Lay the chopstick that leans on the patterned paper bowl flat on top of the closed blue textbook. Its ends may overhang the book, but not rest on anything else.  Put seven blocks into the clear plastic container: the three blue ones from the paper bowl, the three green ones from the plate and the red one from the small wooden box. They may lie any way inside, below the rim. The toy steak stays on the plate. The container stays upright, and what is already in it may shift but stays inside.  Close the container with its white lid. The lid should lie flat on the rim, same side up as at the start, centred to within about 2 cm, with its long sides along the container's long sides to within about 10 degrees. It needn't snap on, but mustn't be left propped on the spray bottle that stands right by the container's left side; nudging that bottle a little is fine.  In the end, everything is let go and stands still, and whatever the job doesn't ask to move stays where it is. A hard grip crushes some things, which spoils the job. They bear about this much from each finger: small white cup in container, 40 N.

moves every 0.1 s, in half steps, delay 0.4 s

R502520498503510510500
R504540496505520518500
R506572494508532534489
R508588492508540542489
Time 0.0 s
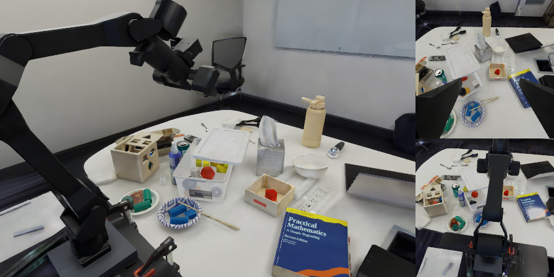C526 R496548415552564556573501431086

R507604490511546549491
R507604490513548549493
R509610487511550551490
R507610490511550551493
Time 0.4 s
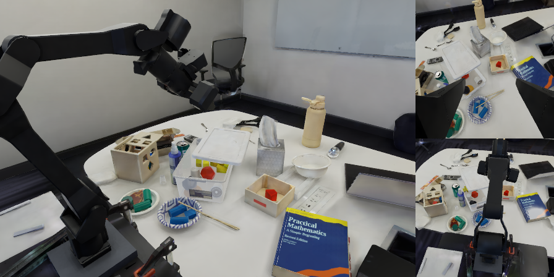C526 R497558414550571550559514421075

R506608492511550551490
R508608492511550551494
R508606492513550549490
R506608494513550549494
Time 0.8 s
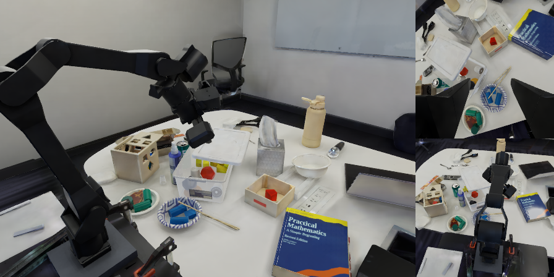C526 R498580412539584539520534408058

R504614496508534536491
R506618498505520520495
R504614500502506508494
R502606500
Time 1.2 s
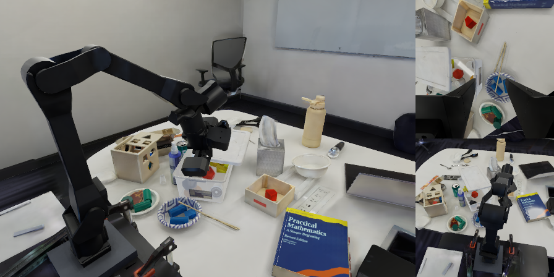C526 R498601409521592534473539412042

R502580500
R504556500
R502526500
R500508500
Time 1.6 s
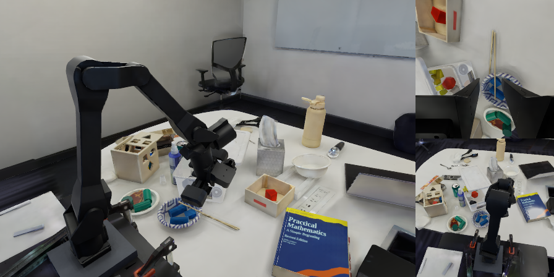C526 R498625408513593534456536418031

hold
hold
hold
hold
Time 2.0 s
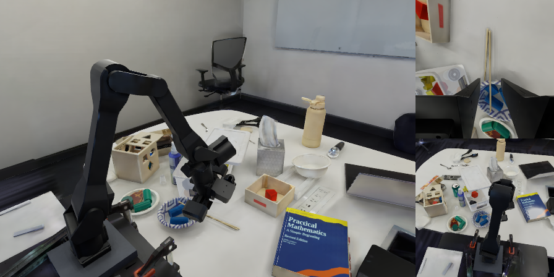C526 R498634408513593534456536418030

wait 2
R502522508
R505544518
R505560520500498498500
R507562524
R507556520
R505544518
R505538516
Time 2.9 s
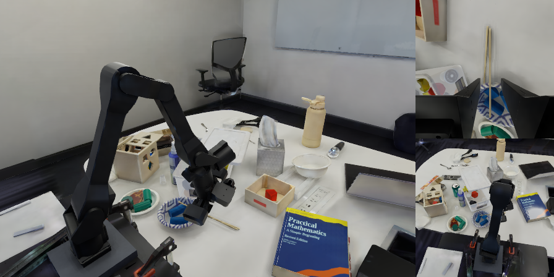C526 R498640410513593535457537418030

R507536516
R504522508500500500470
R502508502500500500470
R502500500500500500484
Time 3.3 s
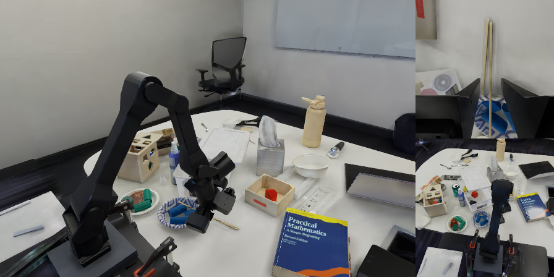C526 R499651414513593535458537417030

hold
hold
hold
R495478490
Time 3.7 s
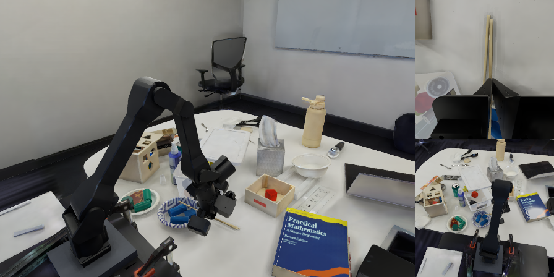C526 R500654415513593535458537417000

R491454480
R490424466
R490404460
R534414460492486494500
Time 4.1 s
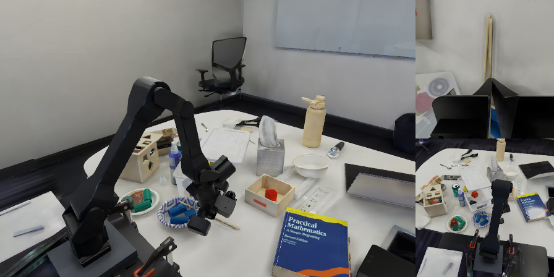C526 R500653415513593535458537417000

R574432464485472491500
R611452472481462485500
R619470477481462485500
R623486477481464485500
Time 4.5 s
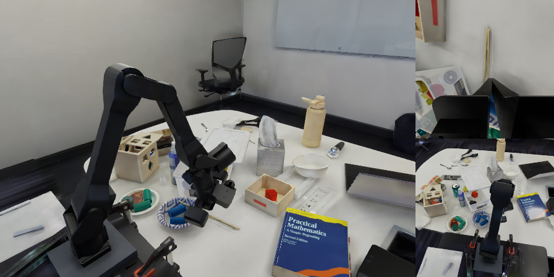C526 R500638409513593534458536417000

R623492473481464487500
R622498467479462485500
R620506463479460485500
R620512459479460485500
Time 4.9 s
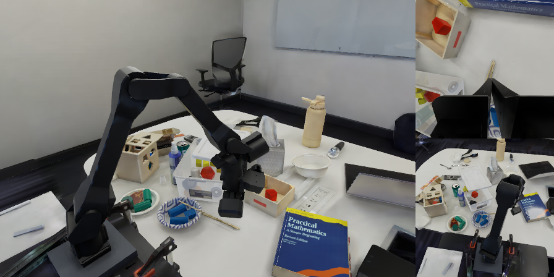C526 R521630404513595527484529406000

R620518457479460485500
R608520458481464485500
R598520461481468487500
R573514472485476491500
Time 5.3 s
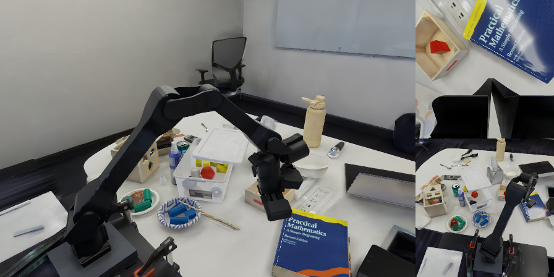C526 R546631397516597519512518402000

R549512481490482495500
R524504493496492496500
R506504498
hold
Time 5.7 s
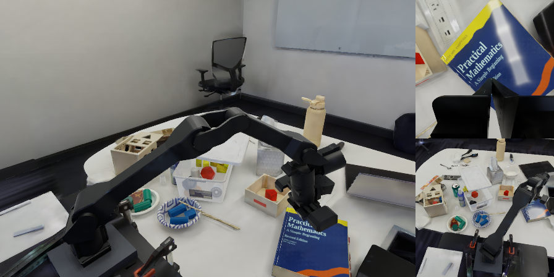C526 R567635389521597512537504407000

hold
hold
hold
R474502505504508504514
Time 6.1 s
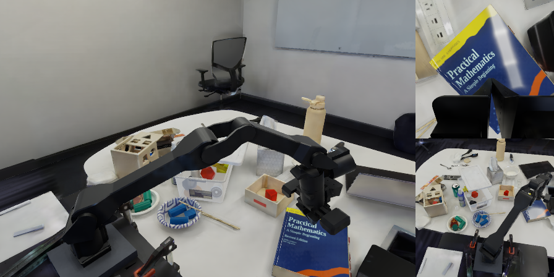C526 R571637388522597511542501409000

R449502515508516506506
R413506525515526511507
R390506534519534515500
R374506537521540517510
R372502539523542515500
R370506537523542515508
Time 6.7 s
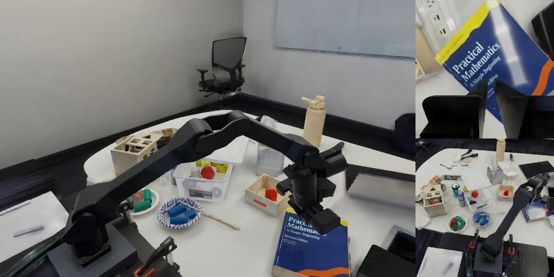C526 R564637389520597512534505406006

R368506537523540517500
R368504537523542517508
R368502539523542517505
R382502534521538515507
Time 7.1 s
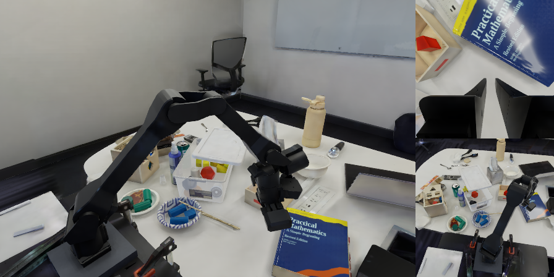C526 R539637397515597520506519402014

R394500532519534513500
R421500522515526509500
R447500517510518507500
R476498509504508504500
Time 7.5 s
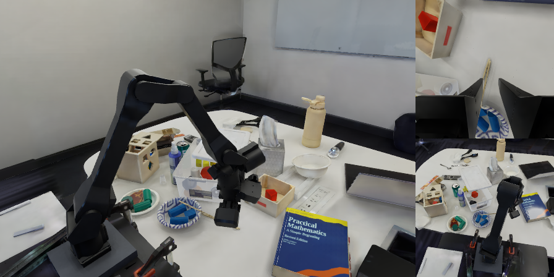C526 R513637404512595529475532409023

R492500500
hold
hold
hold
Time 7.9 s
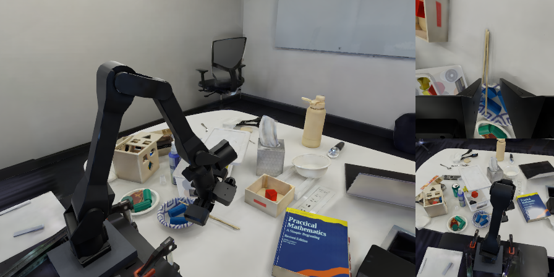C526 R498637408512593535458537417026

hold
R503524510
R507546522
R514562527500502500500
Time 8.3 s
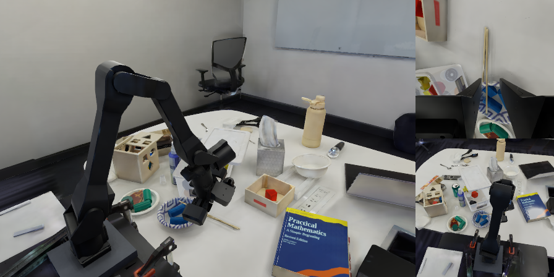C526 R498637408512593535457537417026

R516568529502504498500
R514556527
R509546522
R509538516
R509538516
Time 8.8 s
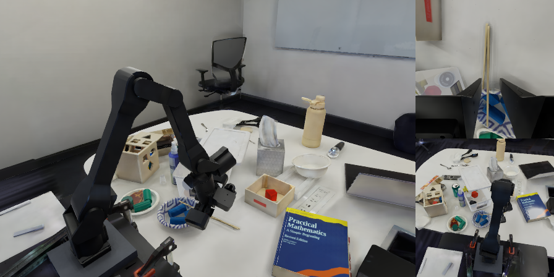C526 R500648413513593535457537418026

R505522510500500500474
R500508504500500500474
R498502498500500502488
hold
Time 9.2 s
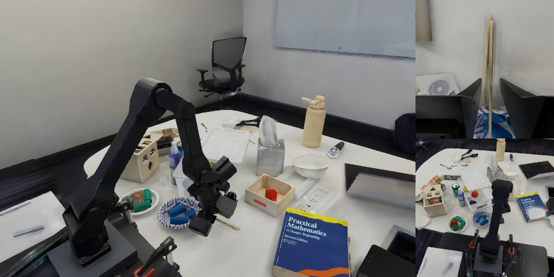C526 R501656416513593535457537418026

hold
hold
hold
hold
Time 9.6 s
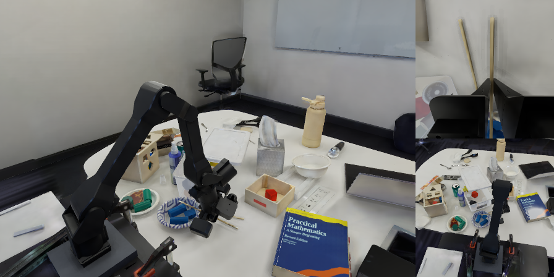C526 R502658417513593535457537418003

hold
hold
hold
hold
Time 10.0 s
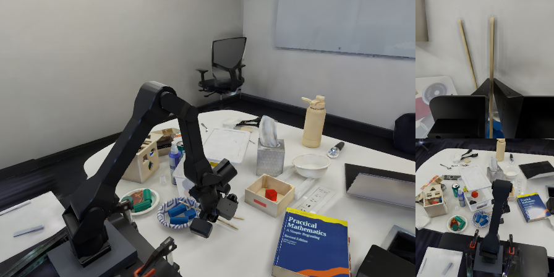C526 R502658417513593535457537418003

hold
R495478490
R491452480
R490424466
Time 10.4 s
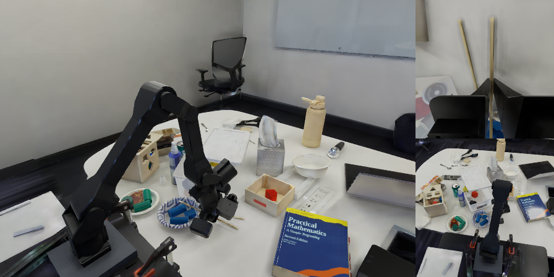C526 R502658417513593535457537418003

R488406459
R534416456492486492498
R576434460483472489499
R612454468481464485499
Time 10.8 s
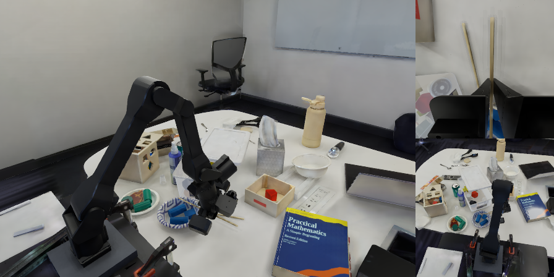C526 R501651414513593535457537418002

R621470473481464485499
R623486473481464485499
R623492469479464485499
R620502463479462485499
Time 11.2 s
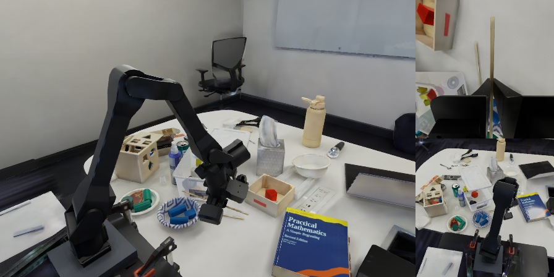C526 R510636407513594532469534411002

R622504461479460483499
R622512455479460483499
R618518454477460483499
R606520454479464485499
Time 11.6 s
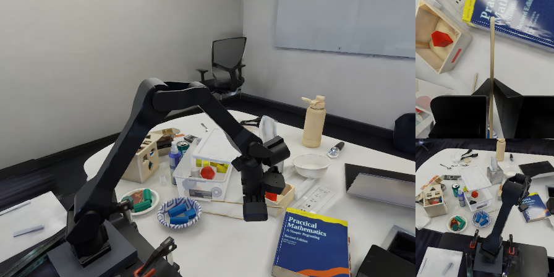C526 R535633402515596524496524403002

R598520457483468487499
R572514470487478491499
R551510479490484493499
R524506491494492496499
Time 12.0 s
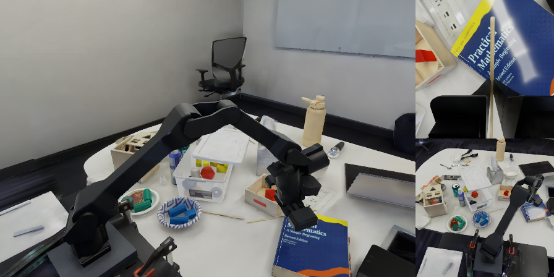C526 R559637393520597516526510404002

R506504496
hold
hold
hold
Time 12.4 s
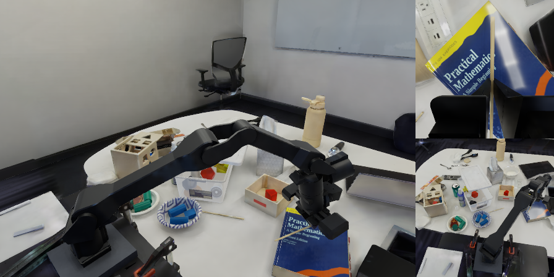C526 R572640388523597512540501409002

hold
R502516498
R504534496
R502538498
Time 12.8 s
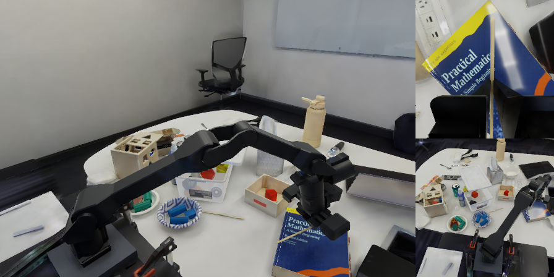C526 R572641388523597511542501409002

R500534498
R500530500
R500530500
R498520498500500502514
R500508500500500502513
